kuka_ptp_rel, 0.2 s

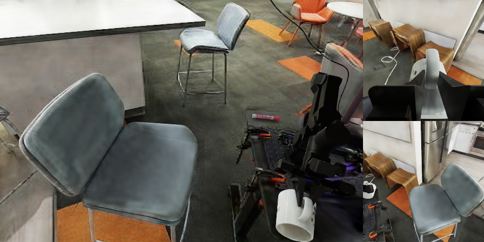R joints 72 23 5 -11 0 0, 73 228 249, 27 84 -47, 95 -30 0, 15. Camera 388 533 762, 7 -74 -67, -99 -14 5

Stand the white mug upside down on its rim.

PTP_REL {A1 0.22, A2 0.03, A3 0.01, A4 0.00, A5 0.31, A6 0.00}
GRIP(0.0)
